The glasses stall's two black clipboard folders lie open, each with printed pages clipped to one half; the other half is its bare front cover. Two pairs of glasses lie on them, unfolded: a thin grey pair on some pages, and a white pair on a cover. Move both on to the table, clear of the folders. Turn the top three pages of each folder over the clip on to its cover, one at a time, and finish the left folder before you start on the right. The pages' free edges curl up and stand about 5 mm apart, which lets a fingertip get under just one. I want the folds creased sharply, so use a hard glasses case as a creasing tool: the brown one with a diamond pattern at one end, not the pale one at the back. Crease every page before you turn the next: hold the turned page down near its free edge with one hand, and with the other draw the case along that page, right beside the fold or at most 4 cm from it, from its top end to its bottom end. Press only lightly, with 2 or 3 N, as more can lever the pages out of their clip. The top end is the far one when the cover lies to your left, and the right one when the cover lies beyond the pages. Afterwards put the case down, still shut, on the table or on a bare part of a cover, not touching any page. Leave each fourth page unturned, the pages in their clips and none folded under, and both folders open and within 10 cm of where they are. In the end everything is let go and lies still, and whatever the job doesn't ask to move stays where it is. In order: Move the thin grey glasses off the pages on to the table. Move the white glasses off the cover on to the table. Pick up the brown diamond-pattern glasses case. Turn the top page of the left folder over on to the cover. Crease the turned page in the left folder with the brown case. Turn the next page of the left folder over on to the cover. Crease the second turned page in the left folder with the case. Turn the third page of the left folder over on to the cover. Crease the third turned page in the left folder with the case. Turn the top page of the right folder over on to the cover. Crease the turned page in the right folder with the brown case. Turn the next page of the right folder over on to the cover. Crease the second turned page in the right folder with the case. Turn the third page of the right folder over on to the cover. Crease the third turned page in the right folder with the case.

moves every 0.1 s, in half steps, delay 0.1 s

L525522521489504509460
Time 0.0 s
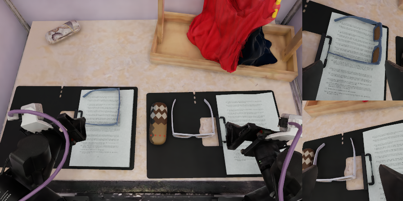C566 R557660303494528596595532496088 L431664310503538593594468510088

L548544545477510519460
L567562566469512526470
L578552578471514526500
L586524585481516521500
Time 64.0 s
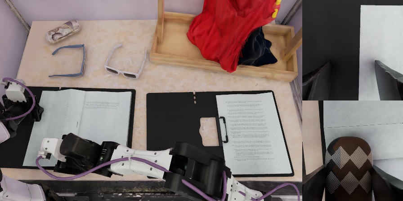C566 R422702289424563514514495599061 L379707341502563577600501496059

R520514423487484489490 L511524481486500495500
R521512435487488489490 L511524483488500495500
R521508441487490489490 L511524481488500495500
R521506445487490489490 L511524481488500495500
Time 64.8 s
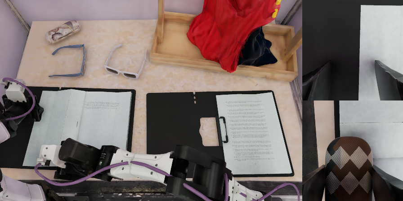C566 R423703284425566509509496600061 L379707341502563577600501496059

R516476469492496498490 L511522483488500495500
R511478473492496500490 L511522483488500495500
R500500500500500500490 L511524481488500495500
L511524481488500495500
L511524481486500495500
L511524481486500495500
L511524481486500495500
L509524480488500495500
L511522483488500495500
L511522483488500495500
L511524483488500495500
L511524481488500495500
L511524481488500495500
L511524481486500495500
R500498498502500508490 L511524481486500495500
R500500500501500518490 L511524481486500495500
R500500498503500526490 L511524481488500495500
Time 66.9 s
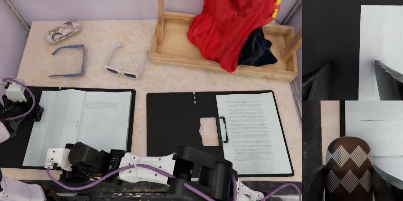C566 R424702283418556510508495600061 L379707341502563577600501496059

R508452498495496516490 L511524481486500495500
R514420501494498506490 L511524481486500495500
R518388505494498500490 L511524481486500495500
R521358511496502500490 L511486479486500495500
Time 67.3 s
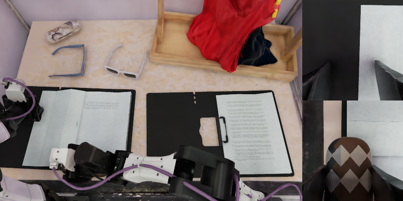C566 R425701282416553508507496600061 L379707341502563577600501496059

R517334519498504502490 L513448477486500495500
R552356533498514504490 L513412475488500495500
R592396545496524500490 L509376486
R631444555494536496490 L515348511509500511500
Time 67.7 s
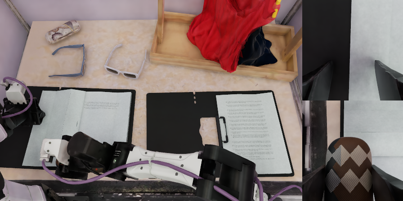C566 R427682285415552509509497600061 L382705335506571570600495496059

R651478562494544494490 L531344520517502517500
R653494564494548496490 L571374516519502527500
R647492564496548500490 L607404516520502531500
R641482566498548504490 L619422516522498535500
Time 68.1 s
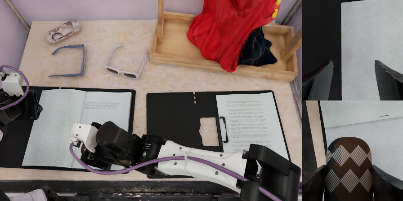C566 R449680292421557522526498597061 L389688335503570571600504492059

R637474567500550506490 L618438512524492535500
R637472569500550508490 L605442514528486534500
R639478567500550506490 L601442517532482532500
R643486566498548504490 L601448521539482528500
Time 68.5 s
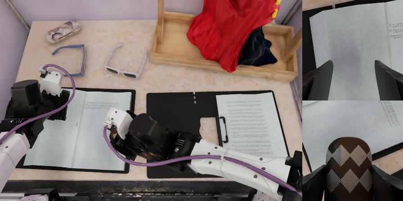C566 R470678302427557539546499589061 L414685334499569572596522481059

R645494560498548502490 L603450525543480522500
R645500556496548500490 L605466526545480514500
R647502554496548500490 L607480524544480508500
R647504552494546498490 L611486524546482502500
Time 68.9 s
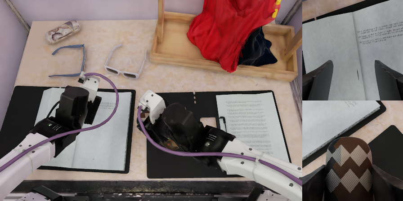C566 R491675312437555555566499576061 L433686332491563577589540478059

R647508552494546498490 L617486524546484498500
R638510543494542498490 L625482527548486495500
R624514537494538498490 L633478529549486489500
R591514521494526498490 L634464535551488483500
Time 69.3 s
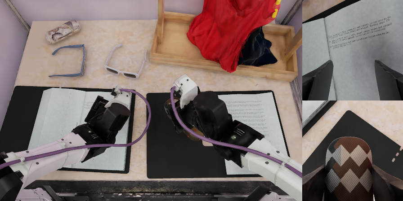C566 R513674322452555568582499558061 L450696329485556581582553478059

R562514509494518498490 L634456537549488479500
R532512498496508500490 L602448533543488476500
R516512493 L577446530537486476500
R513510491 L549442529531486474500
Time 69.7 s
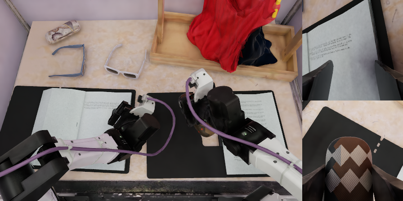C566 R523675326460557572587499549061 L466700330486547587579559482059

R508508492 L535442528527488473500
R508508492 L531444526525490475500
R508508492 L529446524523490475500
R506506494 L527448523521492477500
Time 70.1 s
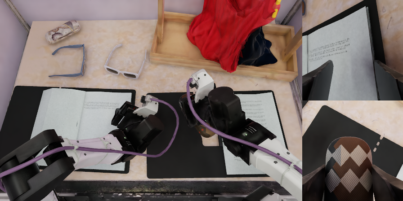C566 R523675325460557572587500549061 L468699331485543589580559485059

R504502496 L527450523521492477500
L525454521517494479500
L521464515513496483500
L512476509509496488500
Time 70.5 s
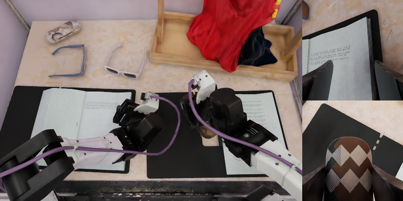C566 R524675325460557572587500549061 L470695333484538591583554491059

L504486502504498492500
L500490500
L500494498
hold
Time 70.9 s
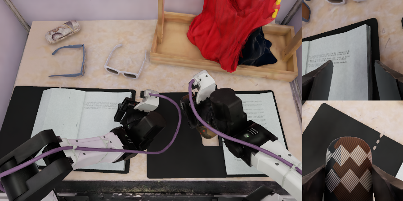C566 R524676325460557572587500549061 L471693334484536592586551495059

hold
L498506498
L498506498
L498506498
L498506498
L498506498
L498506498
L498506498
L498506498
L498506498
L498504498
L500504498
L500518498498502502460
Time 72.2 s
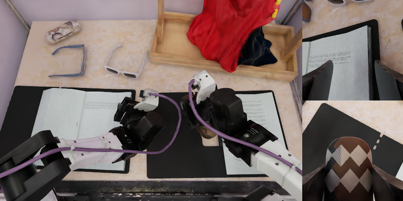C566 R524676325460557572587500549061 L471692334485536592586550495059

L498530498498502502460
L498540498498502502471
L498548496
L498550496
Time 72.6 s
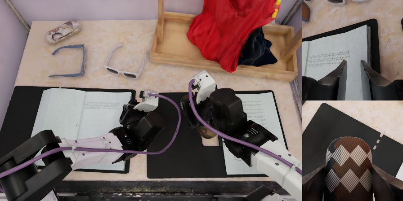C566 R524676325460557572587500549061 L471694334485536592586550495020

L500538498
L502530498
L502530498
L500534498
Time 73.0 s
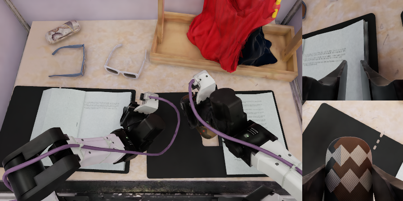C566 R524676325460557572587500549061 L471697334484536592586551495019

L498538496
L498536496
L498528496
L500522498
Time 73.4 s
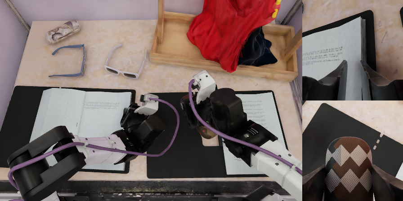C566 R524676325460557572587500549061 L471700334484536592586551494019

L500518498
L500518496
L498518496
L498518496
